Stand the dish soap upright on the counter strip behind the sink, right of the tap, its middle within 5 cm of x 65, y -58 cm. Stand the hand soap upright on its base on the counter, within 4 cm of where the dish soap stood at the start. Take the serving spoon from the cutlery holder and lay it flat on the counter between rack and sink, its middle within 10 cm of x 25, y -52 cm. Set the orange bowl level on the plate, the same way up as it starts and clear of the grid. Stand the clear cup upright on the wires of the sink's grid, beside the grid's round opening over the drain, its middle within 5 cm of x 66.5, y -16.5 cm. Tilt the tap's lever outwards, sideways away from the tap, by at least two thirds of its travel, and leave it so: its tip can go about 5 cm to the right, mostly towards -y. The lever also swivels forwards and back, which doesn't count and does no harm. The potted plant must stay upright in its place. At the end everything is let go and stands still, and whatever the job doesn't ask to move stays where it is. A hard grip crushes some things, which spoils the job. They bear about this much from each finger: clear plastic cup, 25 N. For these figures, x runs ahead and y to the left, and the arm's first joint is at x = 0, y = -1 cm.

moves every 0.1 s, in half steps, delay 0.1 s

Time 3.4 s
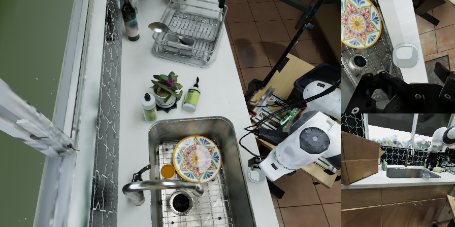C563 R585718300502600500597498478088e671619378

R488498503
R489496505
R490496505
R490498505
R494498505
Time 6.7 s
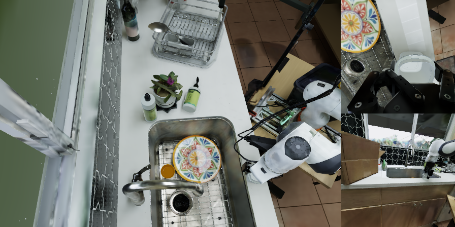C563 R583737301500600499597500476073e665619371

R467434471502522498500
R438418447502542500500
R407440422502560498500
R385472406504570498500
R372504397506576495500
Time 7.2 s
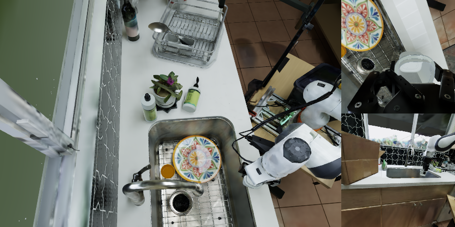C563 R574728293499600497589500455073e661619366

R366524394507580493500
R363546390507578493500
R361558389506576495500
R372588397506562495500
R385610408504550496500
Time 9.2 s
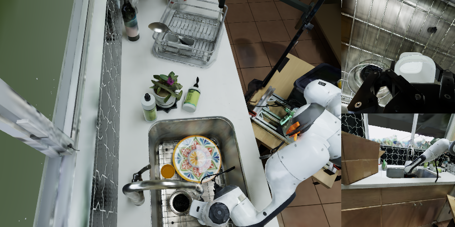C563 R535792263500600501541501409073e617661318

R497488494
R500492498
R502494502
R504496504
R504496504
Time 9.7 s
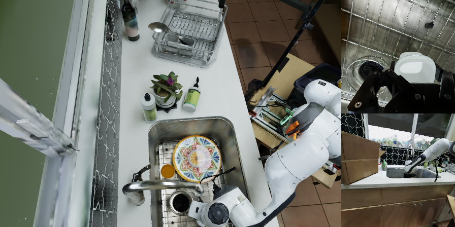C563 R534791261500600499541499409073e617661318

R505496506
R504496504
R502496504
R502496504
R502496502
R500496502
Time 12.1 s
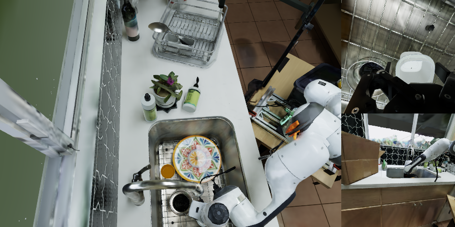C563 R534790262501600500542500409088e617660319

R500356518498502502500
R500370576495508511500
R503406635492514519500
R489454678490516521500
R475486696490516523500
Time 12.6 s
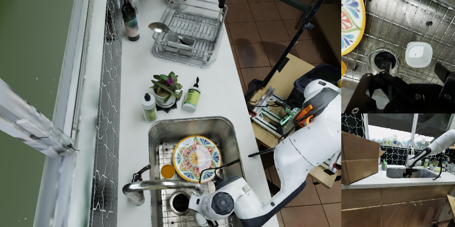C563 R530772270495600498539500408088e621649326

R446496683492514519500
R417496662494514515500
R388494633493512511500
R366494613493512507500
R353504595495512507500
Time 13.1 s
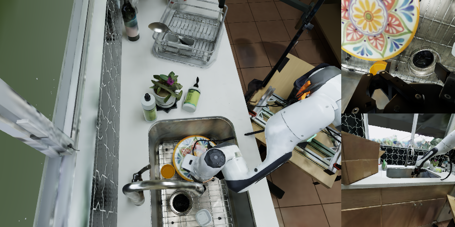C563 R517771304486599497531501405088e620642338

R346520581494510503500
R376546546496508500500
R405564516
R441556490
R463540478
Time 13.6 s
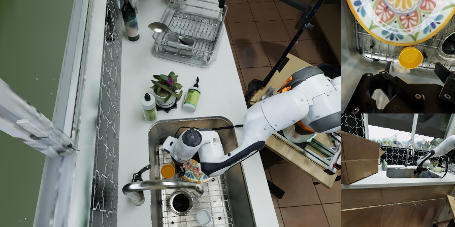C563 R498773321484599497526501403088e609650342

R475520477
R478508482
R482502486
R487504489
R491506495
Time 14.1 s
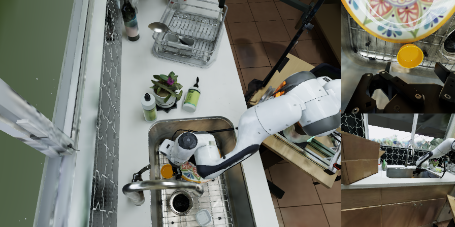C563 R494776318484599496526500403088e606654341

R496506498
R498504500
hold
hold
R502498504
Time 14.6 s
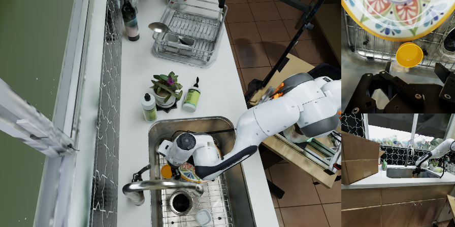C563 R493777317484599495525500403088e605656341

R502498504
R502498504
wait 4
R498518498
R493536495
R489560493
R481580488
R474586487
R468584485
R466572486499500506500
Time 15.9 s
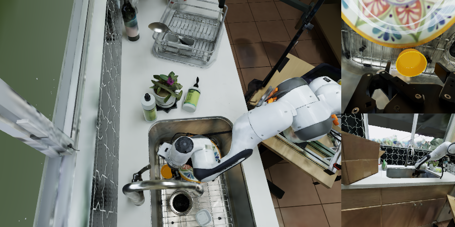C563 R494787318487599496526500403088e602661340

R466562488497500506500
R470540487497500506500
R475524489497500506500
R479512490497500506467
R481506490497500506467
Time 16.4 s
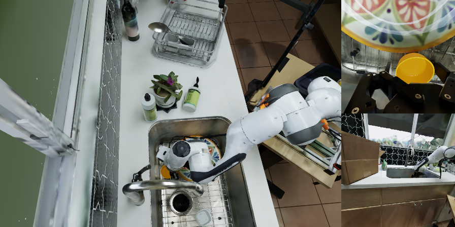C563 R492796317487599497526500403087e599668339

R483504490497500506470
R487506491499500506480
R491508495498500504481
R496508496500500502481
R498484498
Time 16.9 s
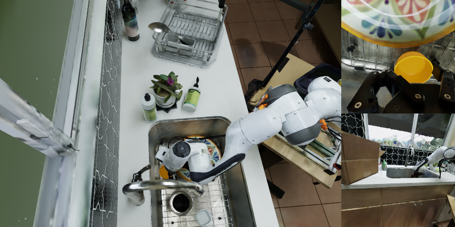C563 R490796316484599496526500403074e599669339

R498462498
R502424500
R506388501
R557388528
R607400555501500494490
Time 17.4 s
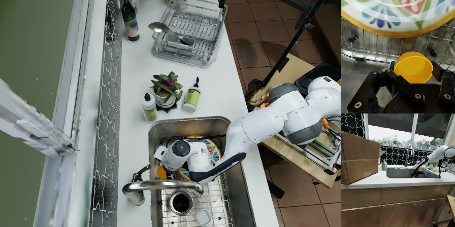C563 R487789314481598494526499403074e600666340

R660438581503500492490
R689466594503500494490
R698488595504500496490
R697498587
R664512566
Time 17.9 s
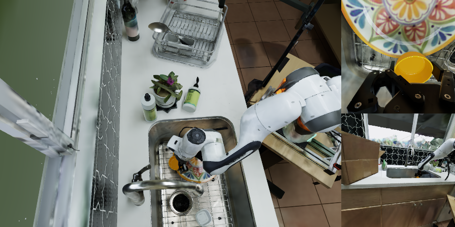C563 R505783326482598495526500403072e608651344

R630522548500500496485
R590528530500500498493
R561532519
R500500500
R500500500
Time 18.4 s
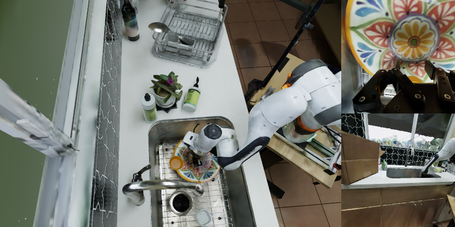C563 R521790333483598496526500403055e612645347

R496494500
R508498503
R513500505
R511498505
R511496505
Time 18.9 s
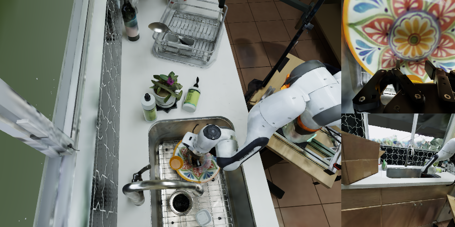C563 R519790332482598495526500403055e611646346

R511496505
R511496505
R511476505500500498533
R511454505500500498533
R494418497500500498530
R477388490502500496520
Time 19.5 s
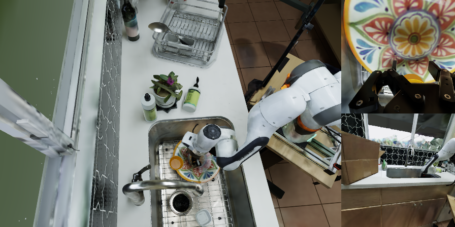C563 R519789332482598495526500403072e612645347

R447398478502500496511
R424422466
R426460468
R435488475504504496500
R456508487506504495500
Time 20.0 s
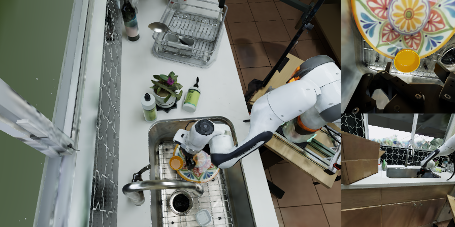C563 R509773328483598493527498404088e615642347

R473514495506504497500
R486512502506504497500
R492508503506504497500
R494502503506502497500
R496500502506502497500
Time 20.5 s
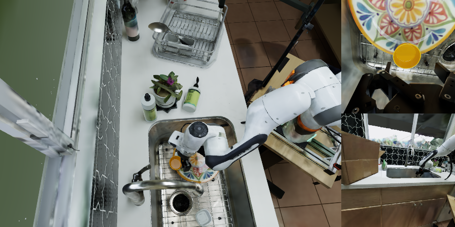C563 R505774326484598493527498404088e612645346

hold
hold
hold
hold
hold
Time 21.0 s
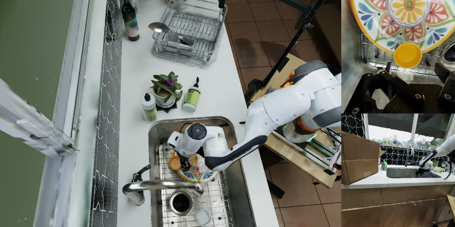C563 R504774326485599496526500403088e612646345

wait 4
R498526502497500508500
R496552504496500515500
R492576503494500517500
R492592501494500517500
R490586499493498513500
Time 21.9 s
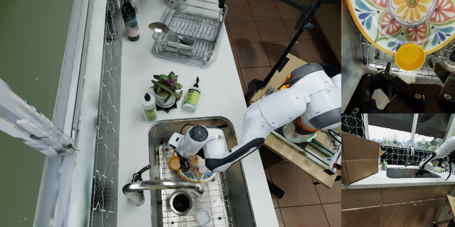C563 R503781327480598496525501403088e609649345

R486574498495498509500
R485546496495498507500
R483520494495498507500
R483504494495498507467
R487498493495498507467
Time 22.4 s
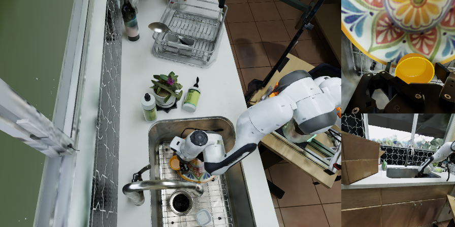C563 R503792327479598496525501403086e604655344

R489498495494498505470
R492500497494498505480
R494502499496498504480
R496502500498498502480
R500480500
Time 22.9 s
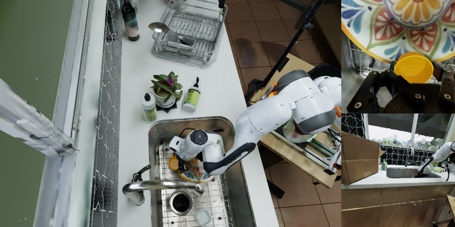C563 R501792327477597494525500403075e604656344

R502458500
R531444507500500496490
R562434517501500492490
R612446534504500485490
R654462549506500479490
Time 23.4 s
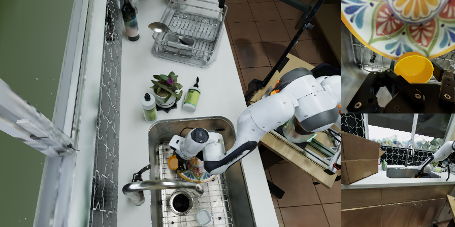C563 R502788327476597493525499403075e606653345

R659486551508500479490
R648502546506500479490
R610516532506500485490
R575526522505500491490
R545516511
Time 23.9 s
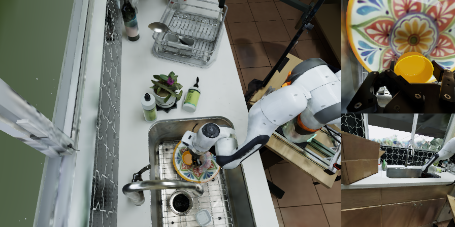C563 R521789333485599495525499403075e612645348

R529504507
R521498504
R516496502
R516496502
R516496502
R514494502
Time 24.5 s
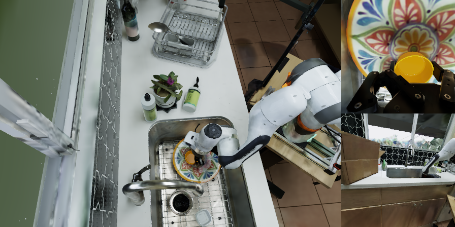C563 R524791334486599496525499403075e612645347

R512492503
R509490505
R505490506
R502490504
R500494502
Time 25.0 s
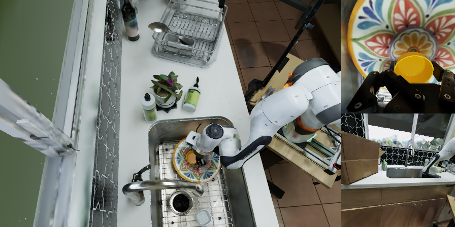C563 R525791334486599496526500403075e613644347

hold
hold
hold
hold
hold
hold
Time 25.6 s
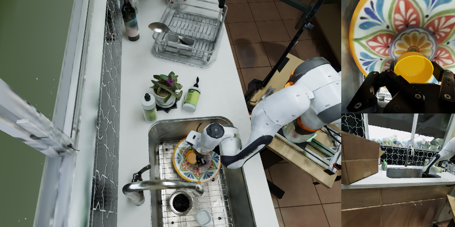C563 R526790334486599496525500403075e613643347

hold
hold
hold
hold
R500510500
R500516500
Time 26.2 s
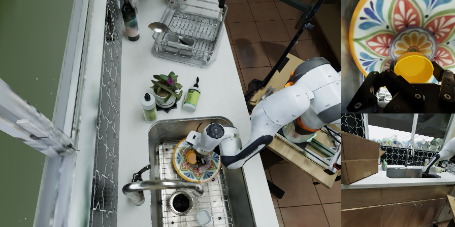C563 R526790334486599497525500403075e613644347

R498520500
R498524500
R496522498498500500514
R494518497498500500513
R490514497498500502513
R489510495498500502506
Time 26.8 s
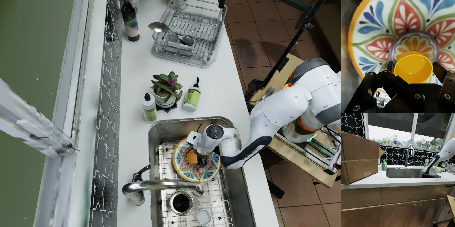C563 R527792335487599497525500403085e613644347

R487484495
R487458495
R487406493
R489360493
R482328486495498507500
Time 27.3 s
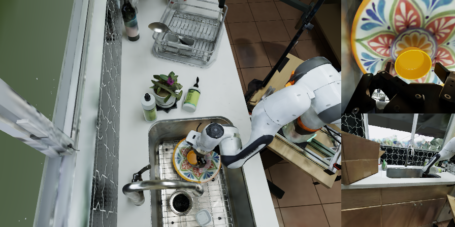C563 R525787335487599497525501403088e615642348

R479312476493496513500
R474314469492496519500
R472324465490494523500
R470332461491494525500
R466336462491494525500
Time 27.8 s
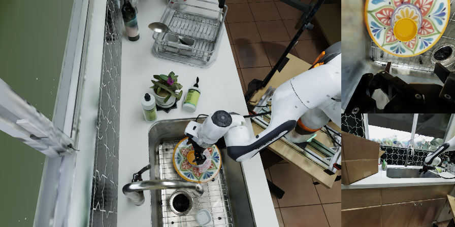C563 R517754329476597493527500404088e630630353

R462338462491494525500
R457336460491494525500
R449334459491494525500
R445334458491494527500
R432340451493494525500
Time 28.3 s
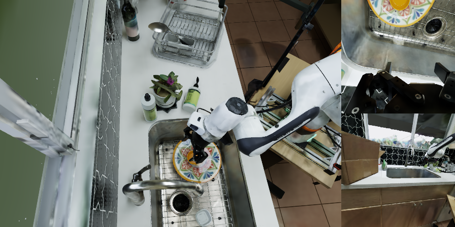C563 R509724322459590486531499405088e641624358

R422346446493494525500
R394378435494494519500
R371408426496496515500
R355462425499496506500
R343506423
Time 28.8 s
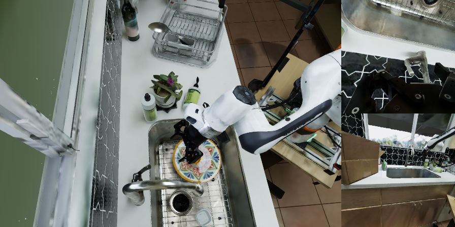C563 R496697314448583481533500406088e641624357

R352550434
R365574446
R381584465
R395584477
R409562498494498503500
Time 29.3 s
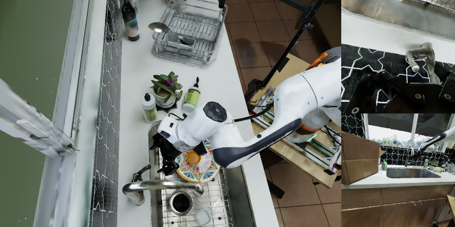C563 R477706307448584483533501405088e624635349

R419542515494496505500
R429526530495494507500
R434516539495494507500
R440512539495494507500
R443512534495494507500
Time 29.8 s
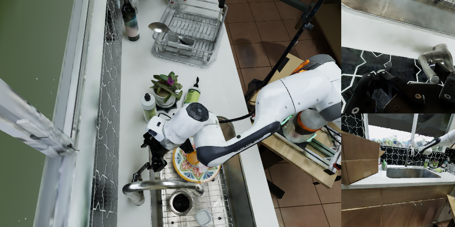C563 R467714313449584483531500405088e615642348

R454508517496494504500
R462504502496494504500
R471500491494494505500
R476500487494494505500
R479500488494494505500
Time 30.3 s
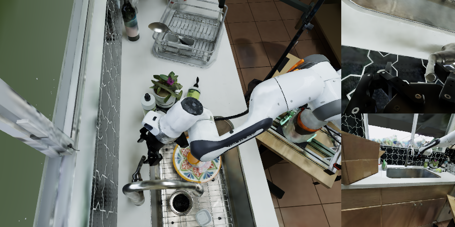C563 R464716318448584484531501405088e612644350

R479502488496494504500
R479502492496494504500
R483502496
R490502497
R494500499
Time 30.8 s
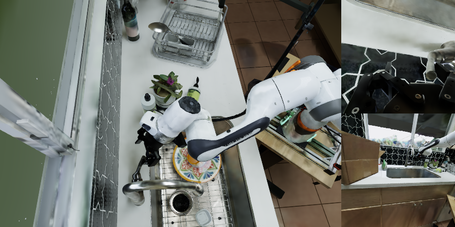C563 R461716316448583480534499406088e611645350

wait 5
R504500500
R504500500
R504500500
R504500500
R504500500
R520478502
R536456502
R566418519500504500500
